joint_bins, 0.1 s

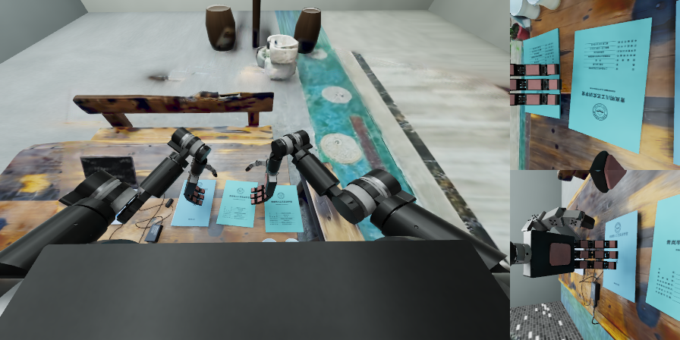R joints 155 -111 -114 -24 16 89 119, 556 40 221, 75 38 -54, -66 37 -66, 117, tips -37 85 166, 68 207 223, 65 234 199, 63 254 167. L joints 28 91 137 48 -16 -113 63, 558 229 167, 78 -10 -62, 62 -7 78, 117, tips -32 -92 165, 56 -217 210, 51 -241 184, 50 -260 152. Torso joints 16. Base. Camera 112 2 963, 55 0 -84, -1 -100 0

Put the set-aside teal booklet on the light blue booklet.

128 128 128 128 128 128 128 254 128 128 128 128 128 128 128 128 128 128 128 128 128 128 128 128 128 128 128 245 128 128 128 128 128 128 128 128 128 128 128 128 128 128 124 128
